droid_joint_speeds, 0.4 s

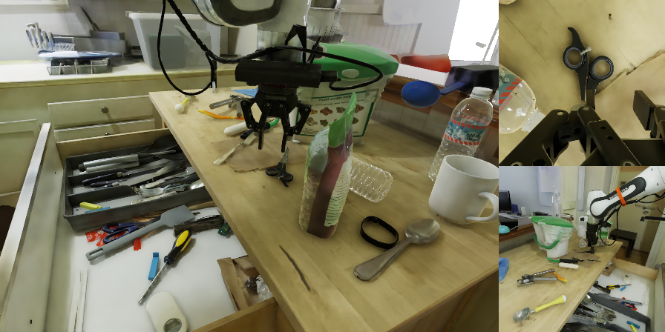R joints -9 23 -13 -102 4 125 -59, 605 -231 56, -1 -2 -100, -57 82 -1, 44. Camera 190 -602 307, 60 64 -48, 74 -67 5

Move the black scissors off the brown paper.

[-0.03, 0.11, 0.00, 0.13, 0.02, -0.03, -0.04, 0.50]
